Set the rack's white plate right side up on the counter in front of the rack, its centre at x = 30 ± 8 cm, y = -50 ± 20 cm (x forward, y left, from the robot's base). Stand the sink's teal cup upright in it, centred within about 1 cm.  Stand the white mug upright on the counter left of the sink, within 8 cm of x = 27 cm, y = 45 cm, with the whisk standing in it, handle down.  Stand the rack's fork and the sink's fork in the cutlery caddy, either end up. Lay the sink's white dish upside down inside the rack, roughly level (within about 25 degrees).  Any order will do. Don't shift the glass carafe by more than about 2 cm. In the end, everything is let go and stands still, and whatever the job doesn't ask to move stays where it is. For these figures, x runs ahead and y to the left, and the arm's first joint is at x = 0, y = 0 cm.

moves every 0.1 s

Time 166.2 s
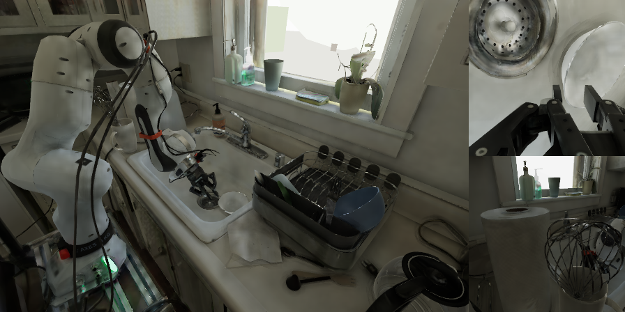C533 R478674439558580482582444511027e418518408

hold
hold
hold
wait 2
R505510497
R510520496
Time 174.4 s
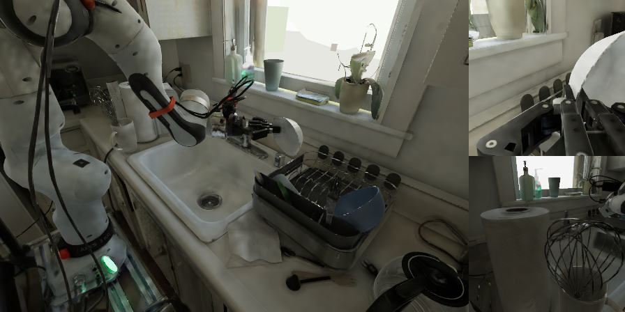C533 R539583423600503491491507401005e413499369

R540497496526504497496
R541501495527502498496
R542504495528501499496
R544506494528500499496
R545507494528499500496
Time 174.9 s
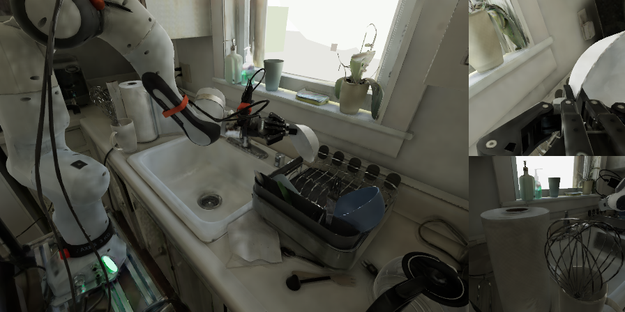C533 R552583416599505485484539409005e417501374

R546508494529497500496
R547510494529496500496
R547511493529496500496
R547512492529496500496
R547512493529496500496
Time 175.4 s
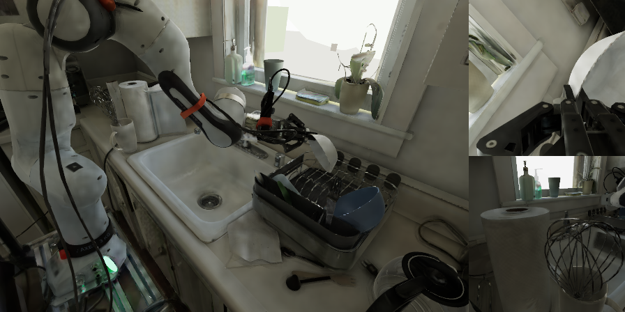C533 R566585409599509487484568429005e423504377

R547513493530496500496
R545513494528496501496
R541514495525496501496
R536513498521495501496
R526512503514495501496
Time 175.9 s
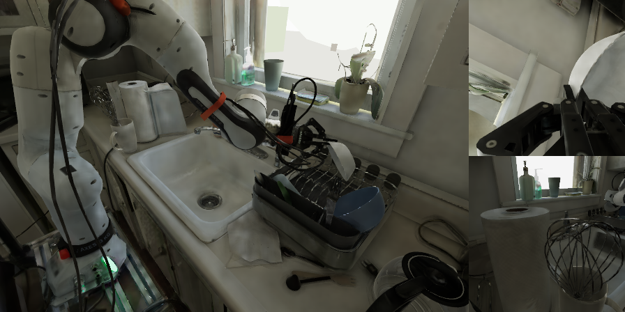C533 R578587403599512491485587453005e429507380

R522512505512496502496
R519511506511496502496
R518510506510496502496
R518510505509496502496
R517510504509496502496
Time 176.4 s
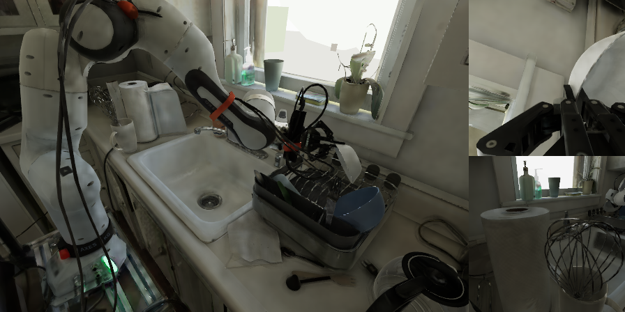C533 R583588401599513492485592462005e433509381

R516511505508496502496
R515511504508496502496
R514511505507496502496
R511510506505496502496
R509510507504496502496
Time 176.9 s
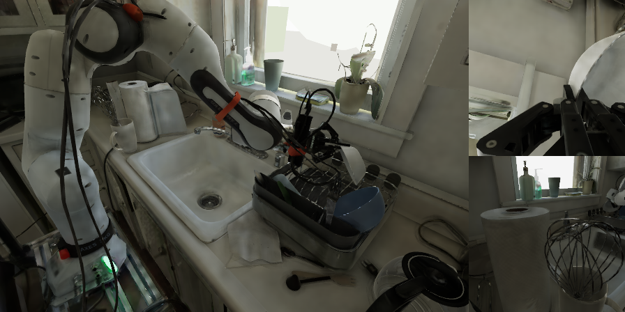C533 R586588400599513493486594469005e435510382

R507509508503496502496
R506509509502496502496
R505509508502496502496
R505509508502496502496
R505508506501497502496
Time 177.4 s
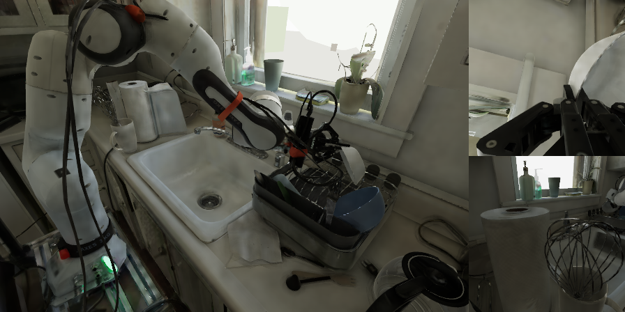C533 R587590401599514496485595471005e436511382

R504505504
R503503502
hold
hold
hold
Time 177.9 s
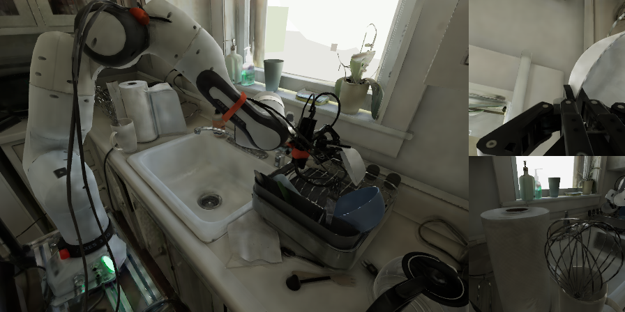C533 R588591402599515497485594471005e438512383

R499498500
R499499500
R498499500
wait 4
R498511499
R498522499501500500496
R499529498
R501533496
R503527495
R503521495
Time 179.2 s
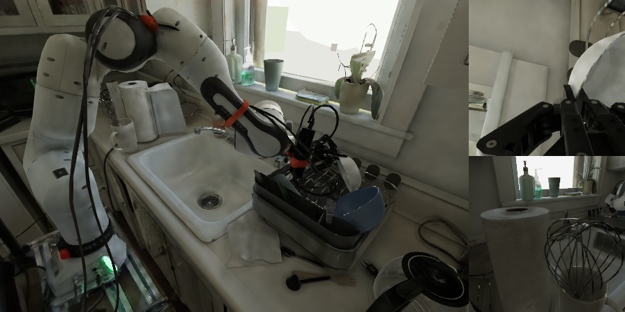C533 R588599402598517497483594472005e440515385

R503514496
R503509497
R503504498500501497496
R503501498500501497496
R503500498
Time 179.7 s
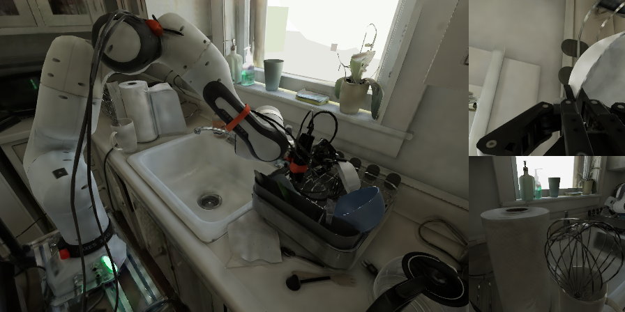C533 R588603401598517497483594471005e441516386

R503499498
R496503498503503502514
R490507499505505507508
R483512499507506513512
R478515500508506519500
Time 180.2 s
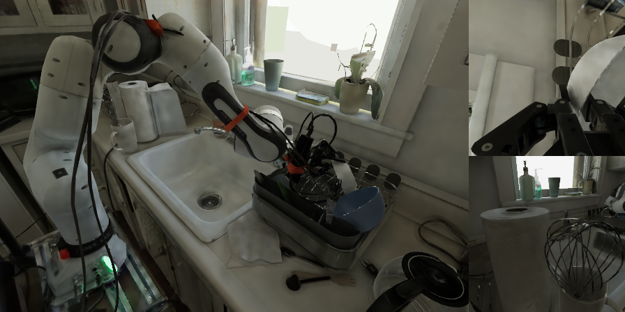C533 R586606401597523495477595477016e441516386

R477513502508503522514
R478511501508502523510
R481510499508501523520
R483511499508501523512
R485513501508501522519
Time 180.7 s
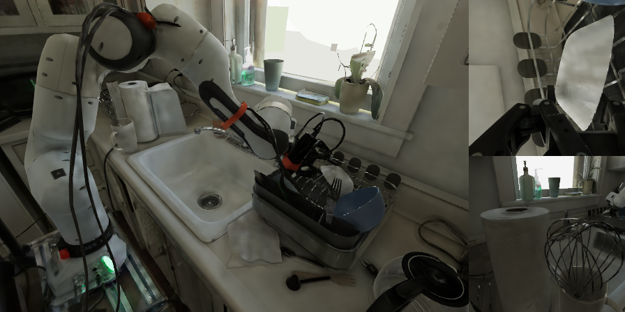C533 R579611402587549495451586489039e441515383

R487515502508501522510
R490516504507501518513
R493517506506501514505
R488508508503500508500
R480500507501499504500
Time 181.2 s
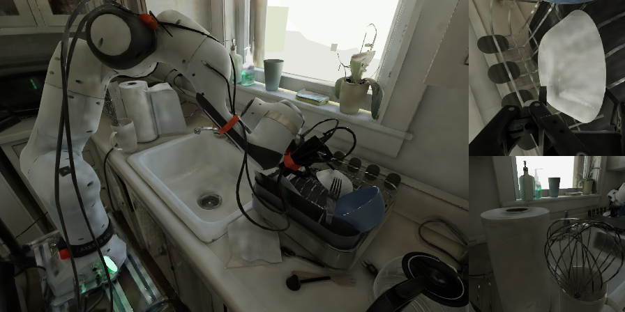C533 R576615401576565498435576499053e442517387

R473490505
R468481503e470478494
R464465500501499501516e459465474
R459453499501499501516
R455447497501500502528
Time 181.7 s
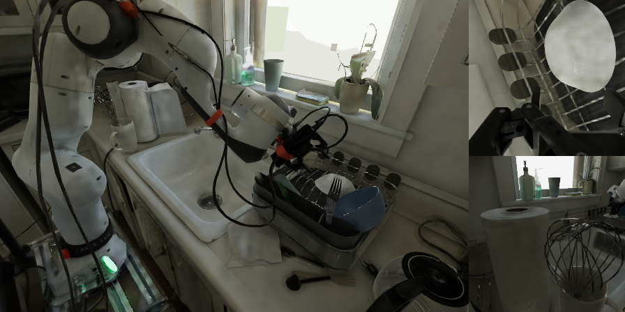C533 R569606403577564498436577497069e433511384

R450445495501500503519
R456463495501500504512
R463481497501499505500
R473497499501499505500
R481505500501499504500
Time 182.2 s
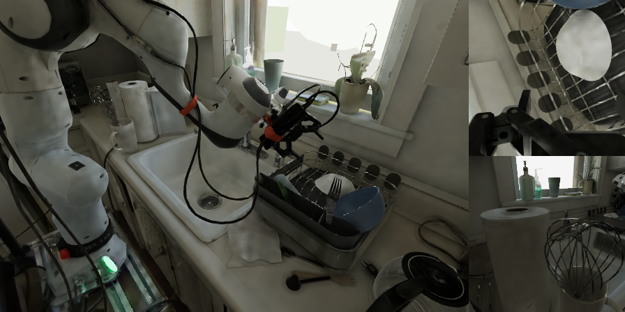C533 R560593402577564499436577498084e421501368

R486506501500499503500
R489505502
R492502501
R495499500
R498498499
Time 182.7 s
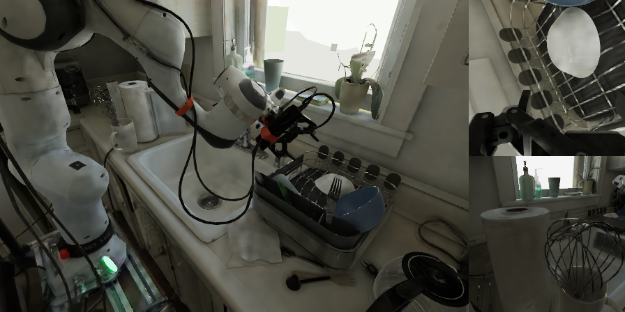C533 R557594403575566499434575498084e420501366

R500498498
hold
hold
hold
hold
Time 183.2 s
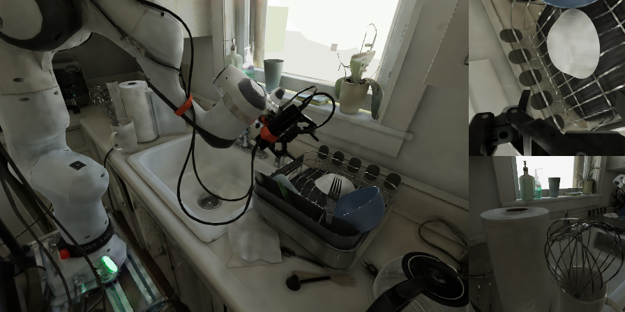C533 R557594402575566499434575498084e420500365

hold
hold
hold
hold
hold
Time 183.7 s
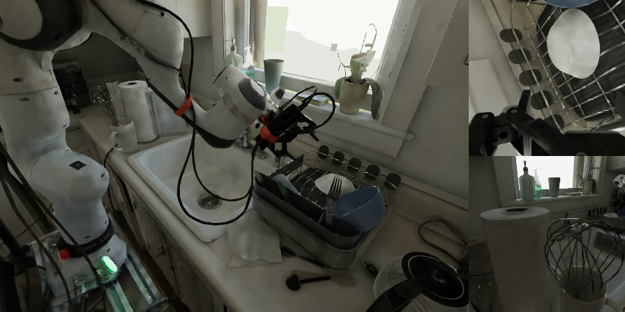C533 R557594402575566499434575498084e420500365

hold
hold
hold
hold
hold
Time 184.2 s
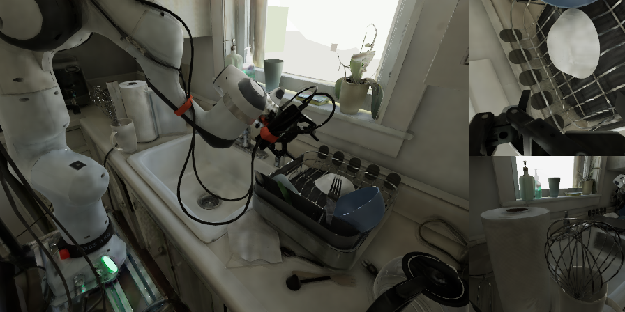C533 R557594402575566499434575498084e420500365

done
